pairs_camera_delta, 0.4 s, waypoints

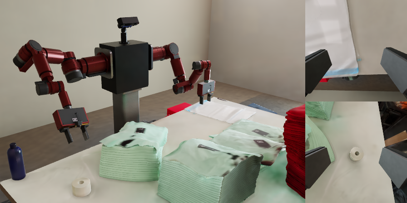R -342 171 1343, 39 89 -26, -65 6 -75, 78. L 388 -4 2145, 0 93 36, -73 24 -63, 78. Camera 858, 0 -94 -34

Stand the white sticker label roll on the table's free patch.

R: position x=-24 y=+150 z=+50 rotation rx=+3.5 ry=+20.5 rz=-4.6 grip=-1
